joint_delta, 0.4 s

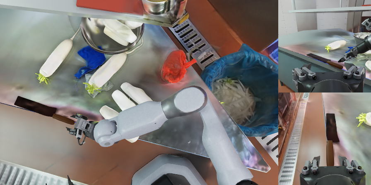R joints -150 -79 101 85 120 -17 34, 609 174 68, 58 42 -69, 58 -82 -1, 51. L joints 100 -63 -73 -136 -41 34 22, 412 321 187, 92 -27 -27, -28 -96 1, 90. Camera 323 -23 1260, 17 -12 -98, -59 -81 0

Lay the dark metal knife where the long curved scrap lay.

R472481503452474494482499
